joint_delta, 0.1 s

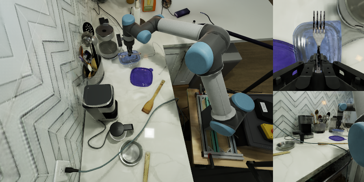R joints -220 -47 67 -110 -90 -57, 665 -393 109, 0 0 -100, 29 -96 0, 7. Camera 567 362 962, 2 -46 -89, -100 -7 1

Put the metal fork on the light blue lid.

R500504502499499500493
